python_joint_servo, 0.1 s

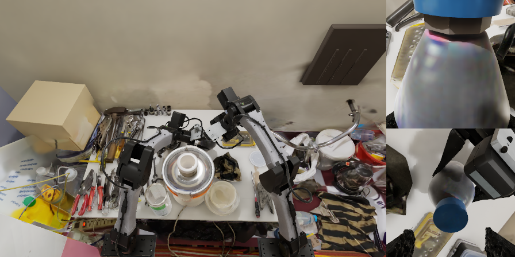R joints 28 133 146 -87 -11 -102, 415 -46 535, 15 30 -94, 72 62 31, 62. L joints -20 130 93 -16 57 58, 437 -3 424, 1 -90 -44, -99 6 -15, 69. Camera -102 35 1326, 56 3 -82, 3 -100 -2
right.servo_j([0.491, 2.315, 2.550, -1.522, -0.185, -1.776])
right.gripper.move(0.062)
left.servo_j([-0.356, 2.269, 1.617, -0.280, 0.989, 1.014])
left.gripper.move(0.069)

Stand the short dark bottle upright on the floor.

right.servo_j([0.499, 2.275, 2.430, -1.426, -0.182, -1.768])
left.servo_j([-0.356, 2.269, 1.617, -0.280, 0.989, 1.012])
left.gripper.move(0.055)
